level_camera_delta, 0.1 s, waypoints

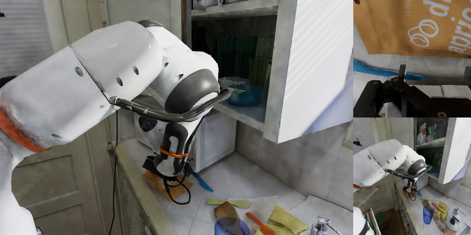R 6 587 866, 30 85 43, -76 -6 64, 82. Camera 605, -1 36 93, 100 2 0

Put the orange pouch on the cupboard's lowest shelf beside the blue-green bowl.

R500507502499498499499
